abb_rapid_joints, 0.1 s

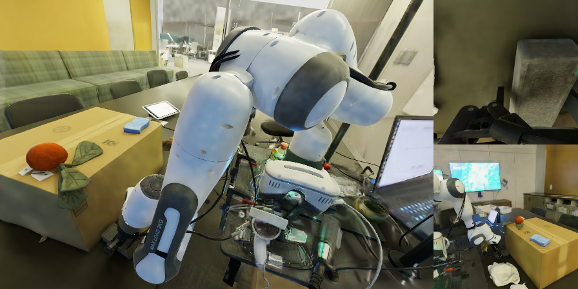R joints 56 66 -10 -107 49 194 11, 505 334 16, 41 2 -91, 12 99 8, 66. Camera 198 564 625, 17 -84 -52, -95 -28 15
MoveAbsJ [56.2,66.1,-10.3,-107.3,48.8,193.7,11.3], vmax, fine, tool0;
g_MoveTo 65.6;

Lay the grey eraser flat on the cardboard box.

MoveAbsJ [56.7,65.9,-10.7,-107.5,49.1,193.5,11.8], vmax, fine, tool0;
g_MoveTo 25.3;
